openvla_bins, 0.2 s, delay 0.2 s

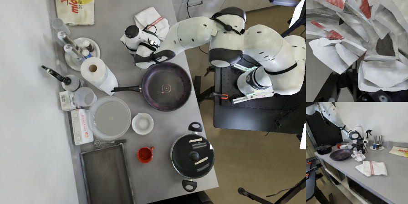R -105 -286 1215, -1 14 99, 0 99 -14, 69. Camera 1185, 0 -13 -99

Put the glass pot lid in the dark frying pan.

128 129 128 129 129 128 255
